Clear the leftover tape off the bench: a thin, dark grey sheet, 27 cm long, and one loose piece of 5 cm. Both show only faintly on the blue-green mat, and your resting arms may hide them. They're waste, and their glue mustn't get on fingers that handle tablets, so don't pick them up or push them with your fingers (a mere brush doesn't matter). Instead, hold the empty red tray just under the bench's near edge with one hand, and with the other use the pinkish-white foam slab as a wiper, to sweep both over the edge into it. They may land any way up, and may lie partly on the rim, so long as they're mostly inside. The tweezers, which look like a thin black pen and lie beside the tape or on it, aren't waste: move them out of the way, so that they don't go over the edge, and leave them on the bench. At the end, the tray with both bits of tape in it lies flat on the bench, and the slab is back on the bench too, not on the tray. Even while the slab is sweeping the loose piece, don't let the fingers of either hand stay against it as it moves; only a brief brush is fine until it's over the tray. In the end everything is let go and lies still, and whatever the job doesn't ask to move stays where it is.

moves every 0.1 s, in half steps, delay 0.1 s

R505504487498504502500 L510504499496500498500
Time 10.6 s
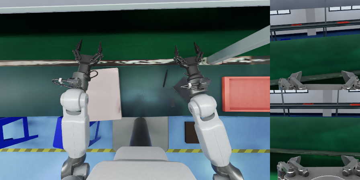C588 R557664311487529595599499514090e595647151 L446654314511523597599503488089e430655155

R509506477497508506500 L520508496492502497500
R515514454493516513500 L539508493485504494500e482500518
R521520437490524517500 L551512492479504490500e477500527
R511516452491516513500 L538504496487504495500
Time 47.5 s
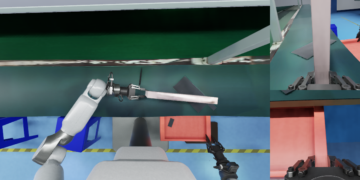C588 R614726181500582558600500500027e593583097 L517698249594534493491504401030e405647181

R507498505 L548494551
R509498505 L561488557502496498490
R507498507 L537490542
R507498507 L537492540
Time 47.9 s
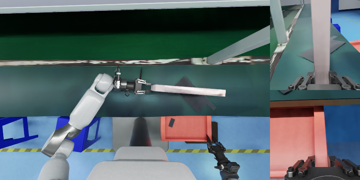C588 R615726181500582558600500500027e593583097 L525698256594535494492504400030e412650187

R507498507 L548494551500496498490
R509500505 L561488557
R507498505 L539490540
R507498507 L537492542502496498490
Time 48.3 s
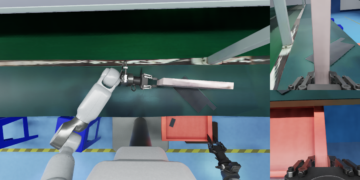C588 R616726181500582558600500500027e594583097 L534698264594535494493503400030e419652194

R509498507 L548494551
R509498505 L561488557
R507498505 L539492542502496498490
R507498507 L537494540
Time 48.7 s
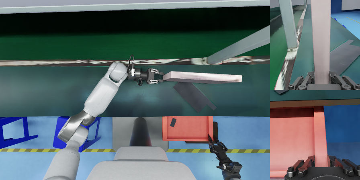C588 R618726182500582558600500500027e594583097 L544698272594534495494504400030e429652202

R507498507 L548498549
R509498509 L559490556502496498490e539484558
R509498509 L548502551e531482555
R511498511 L539516542500496502490
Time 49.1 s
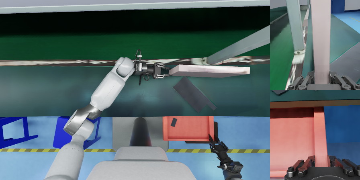C588 R619726182500582558600500500027e595583098 L553699280594534497495504400030e436651210

R511500511 L528520529
R514498513 L512520519
R511498511 L503516512e498488520
R511498511 L503506508e490488519
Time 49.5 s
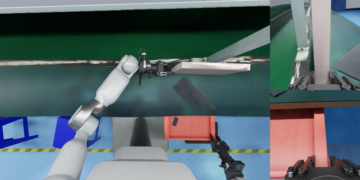C588 R621726183500582558600500500027e596584098 L557704284594535498496503400030e440649215

R507500509 L498502498502500502490
R505498507 L495500491
R503498506 L483500474
R502498504 L475500461500498502490
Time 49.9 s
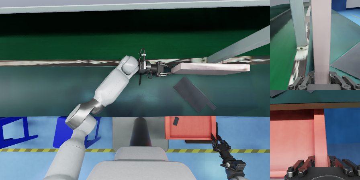C588 R622726184500582558600500500027e597584099 L556704282593536498497504400030e437648215

R500500504 L466500450e437504463
R500500504 L459500442500498502490e431500460
R500498504 L474500463
L477500460
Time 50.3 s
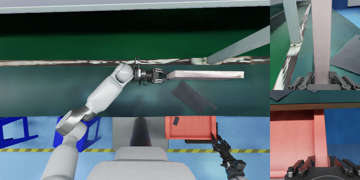C588 R622726184500581558600500500027e597584099 L549704273593537500498504400030e426649208

L468500447500498502490
L476500463
L479500460
L500500500
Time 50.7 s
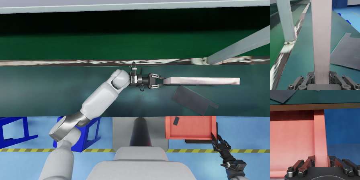C588 R623725184500581558600500500027e597584099 L544704265592538500499504400030e420650202

L500500500
L498498504
L499498508
L503498512
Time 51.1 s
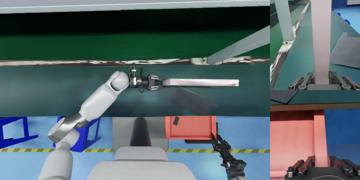C588 R623725184500581558600500500027e597584099 L543705264592538500498504400030e418650201

L503498510
L503498510
L501498510
L500496504502498502490
L498494498
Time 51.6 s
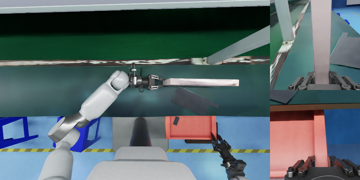C588 R622725185500581558600500500027e597584099 L544704264592539500498504400030e418649201

L490494481502500502490
L482496468
L477494454500500502490
L476494446
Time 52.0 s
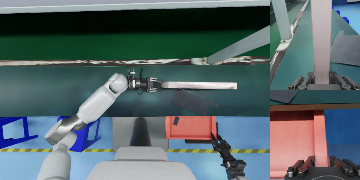C588 R622725185500581558600500500027e597584099 L541705261592540500498505400030e415649199

L477494438500502502490
L480494432
L487494427500502502490
L495496424
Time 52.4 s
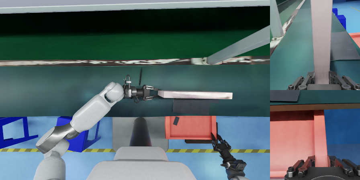C588 R622725185500581558600500500027e597584099 L536705249591542500498505400030e407647190

L500494450
L502494447
L503494437500500500490
L504496447
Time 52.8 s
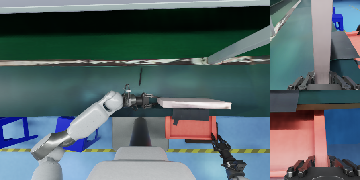C588 R622725185500581558600500500027e597584099 L535705236590543500498505400030e402645183

L504494451500502500490
L502494447
L505496439500500502490
L504494445
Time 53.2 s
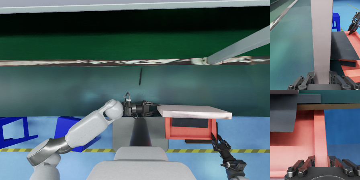C588 R622725185500581558600500500027e596584099 L535705225590545500497505400030e399644177

R500500484 L503494455
R500500468 L502494466
R502504451 L504494481
R502504449 L503496490498500500490
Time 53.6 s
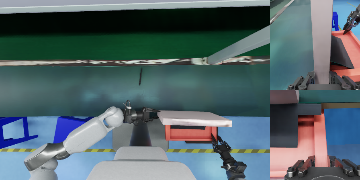C588 R623725182500581559600500500027e596583098 L535705217589545500497505400030e397642173

R501504456 L502494498
R500504464 L502494498e505502489
R499504474 L502494498e505502489
R497502478 L504494502
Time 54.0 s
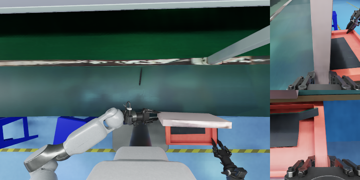C588 R623725175500581559600500500027e594582097 L535705216589546499497504400030e397642171

R499502478 L504494504
R499502476 L504494504
R499504476 L504494504
R497502478 L502494504
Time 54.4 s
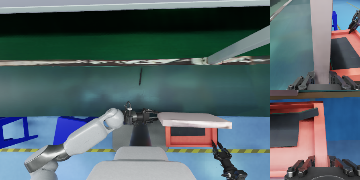C588 R623725172500581559600500500027e593581097 L535705215589546499497504400030e398642171

R498502482 L502496504
R499502488 L502496502
R499502492
R497502492
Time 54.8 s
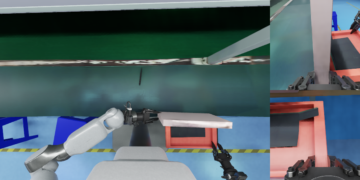C588 R623725170500581558600500500027e593580096 L535704216589546499497504400030e398642171

R499502492
R499502494
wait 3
L493488507502500500490
L488478516504500500490
